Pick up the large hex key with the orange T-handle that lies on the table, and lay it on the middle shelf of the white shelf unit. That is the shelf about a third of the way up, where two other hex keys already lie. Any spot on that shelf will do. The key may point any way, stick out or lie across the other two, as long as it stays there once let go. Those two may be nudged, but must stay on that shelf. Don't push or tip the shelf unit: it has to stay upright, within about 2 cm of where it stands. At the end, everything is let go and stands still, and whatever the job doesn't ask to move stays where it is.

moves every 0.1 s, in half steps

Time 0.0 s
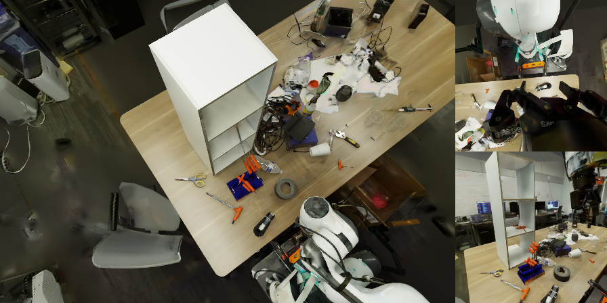C572 R580775253520595477413507452082e642716179

R481522509502496502500
R462544517502494502500
R445564524503490504500
R452558517500492502500
R450562515500492502494
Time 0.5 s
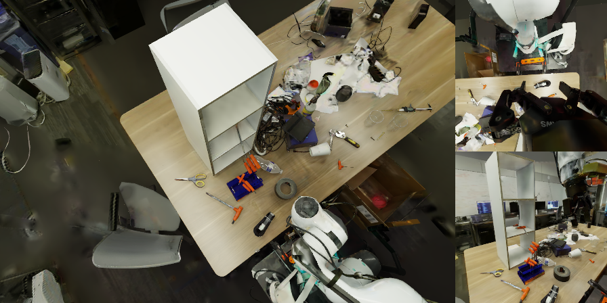C572 R574782256520596480414507449081e640714182

R444564518503490504494
R438570520503488506500
R451556513503490506500
R450558515501490506500
R446560517503490508500
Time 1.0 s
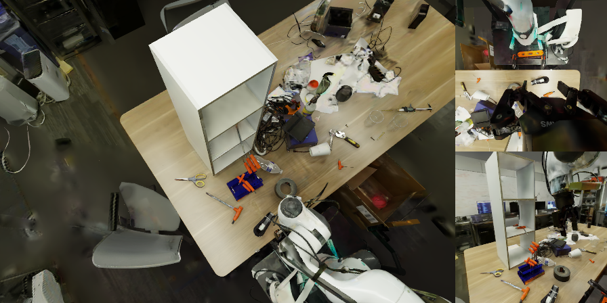C572 R565792260520597483417507444075e636711188

R438568520503488508500
R451556513503490506500
R449558513501488504494
R446562515503486506494
R438568520503486508500
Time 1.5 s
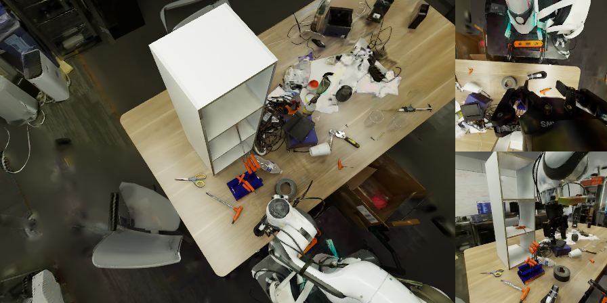C572 R555803264518598488421506439069e630708194

R454556514503488506500
R454558516503488504500
R450562519505486505500
R443568524505484505500
R456556518504488503500
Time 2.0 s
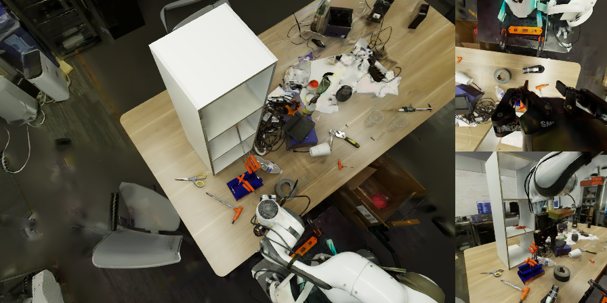C572 R545814268515599491426505433069e623706202

R457558522504486501495
R453560525506486503495
R443566530506484503500
R455552522506486503500
R453556523504486501500
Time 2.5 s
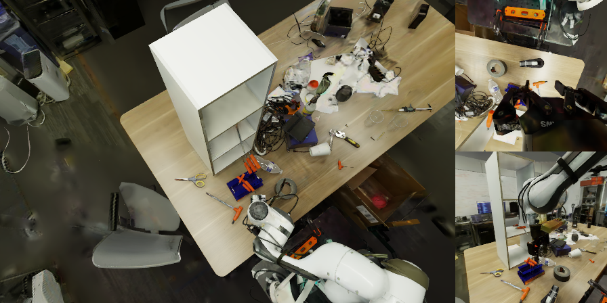C572 R537825271513599495431505428064e616706211

R449560527506486503500
R442568530506484503500
R453554525504488503500
R451560523504488503494
R449562527504488503494
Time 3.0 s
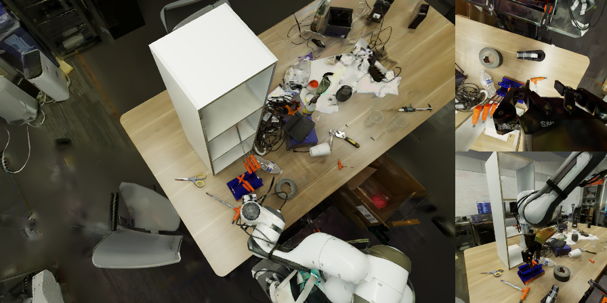C572 R528836275510599499437506423061e607707221

R443570528506486503500
R455558522504490501500
R453562523504492503500
R451568523504492503500
R445574528506490503500
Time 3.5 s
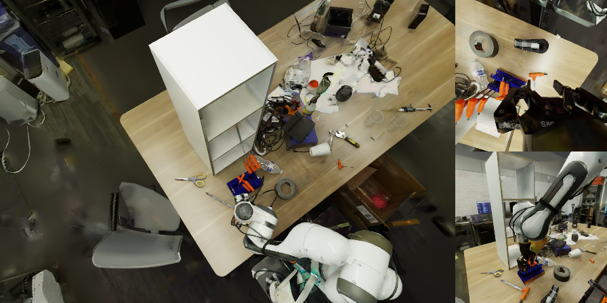C572 R521847279508600503443507418058e599711231

R456560520504494503500
R457566522504494503494
R457572526504494503494
R453580528506492503500
R463566523504494501500
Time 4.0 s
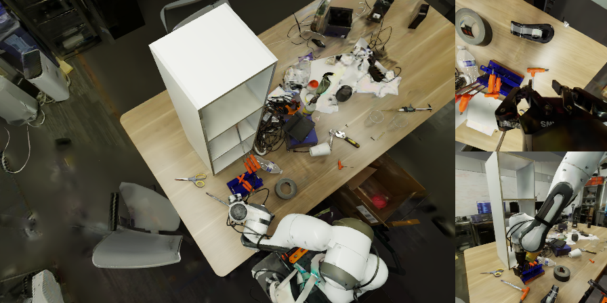C572 R513860283505600506448508415052e590717241

R463570523
R461574525504498501500
R458582530
R465568525
R467574525502500502495
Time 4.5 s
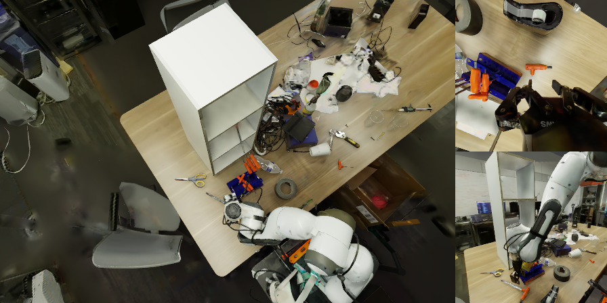C572 R508873286505600506450508413052e582726249

R465578527502500502495
R466582529
R471570524
R475566522
R478556519
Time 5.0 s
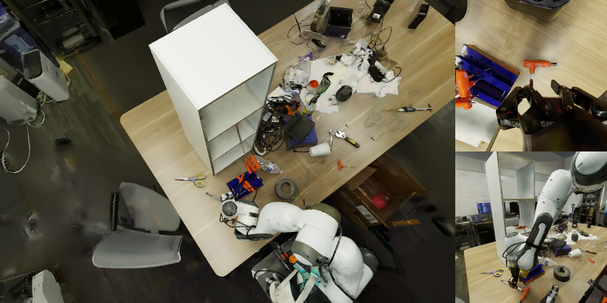C572 R503885289504600506451507413047e575735255

R480550519
R484542516
R486536516
R490530513
R492526513
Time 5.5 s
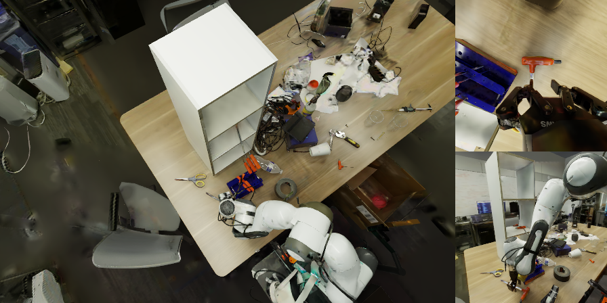C572 R501892291504600506451507413047e571741258

R493524511
R493522511
R493522511
R495516509
R497512508
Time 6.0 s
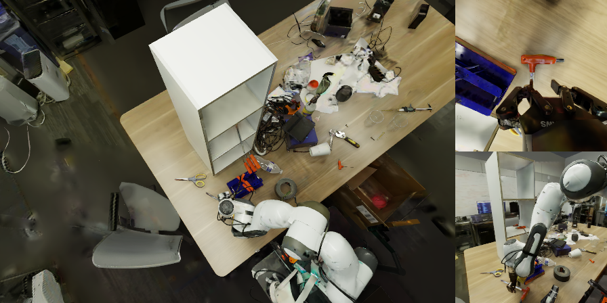C572 R500896291504600506451507413047e569744259

R499508506
R499504506
R501502506
R501502506
R501502504
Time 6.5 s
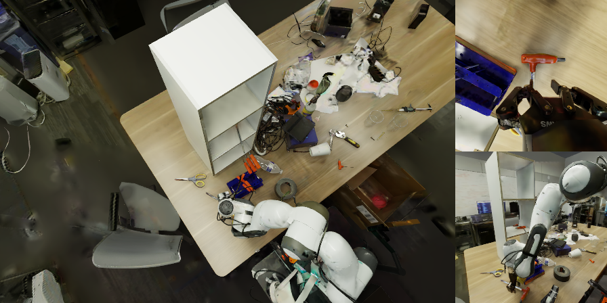C572 R500896292504600507451508413047e569744259

hold
hold
hold
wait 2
R507512507
R513520510
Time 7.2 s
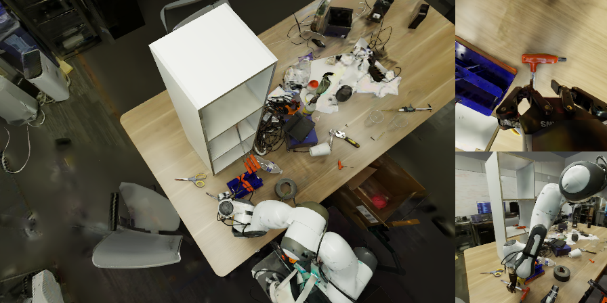C572 R500897292504600508450509414047e568745258

R516526514
R516528512
R509520509
R505516505
R503514504
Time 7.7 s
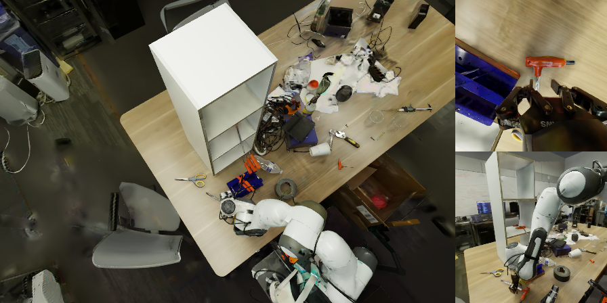C572 R503901294504600508450509414047e567747260

R503516504
R503518504
R503520504
R500514502
R498508502
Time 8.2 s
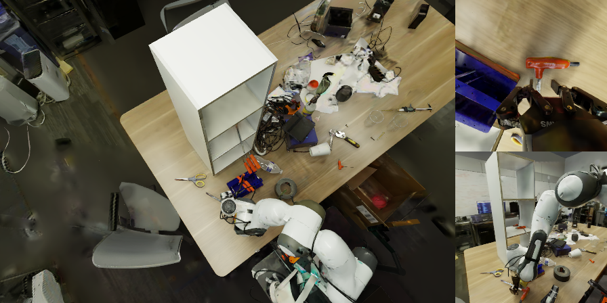C572 R503904295504600508450509414047e567749261

hold
hold
hold
hold
hold
R502500498500500498460
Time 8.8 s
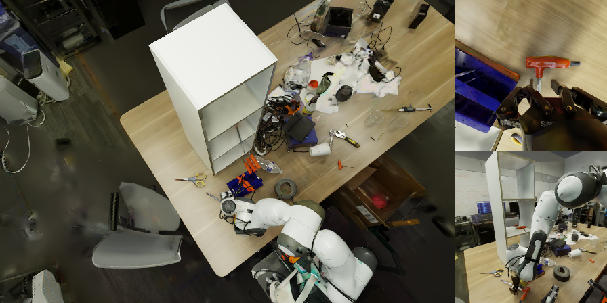C572 R503904295504600508450509414046e567750261

R502500498500500498460
R502502498500500498460
R506504499500500498464
R508504499500500498473
R510506499500500498481
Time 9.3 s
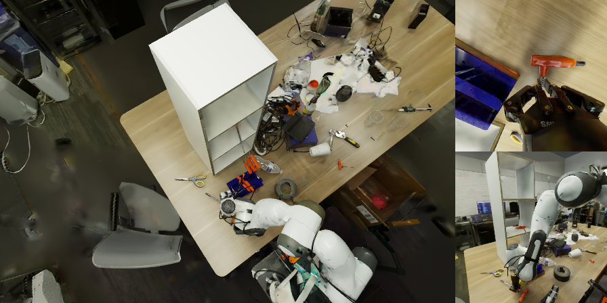C572 R502903295503600508450509414011e566750261

R510506499500500498489
R510506499500500498490
R510506499500500498490
R510506499
R510506499
R510506499
R510506499
R510506499
R510506499
R508476497
R507446493
R511404490498504498490
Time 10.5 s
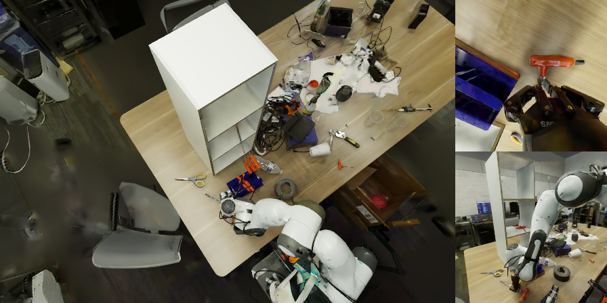C572 R503903295504600508450509414010e567748260

R510362487498506500490
R518326485499512504490
R516348486499510504490
R530344482501512506490
R547348477503514510490
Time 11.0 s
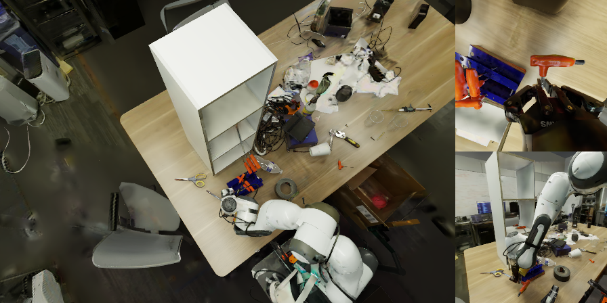C572 R505883295505600508445510417010e575735255

R561340474506518513490
R551370477506514511490
R560366478510516517490
R566362481511518521490
R571350488513522524490
